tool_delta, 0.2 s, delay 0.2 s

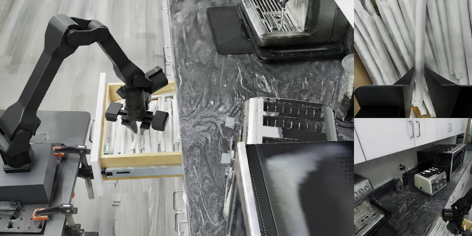R -119 965 989, 2 99 12, 97 1 -26, 17. Camera 864, 0 68 74, 100 0 0

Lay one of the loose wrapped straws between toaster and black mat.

R500498500500500500491
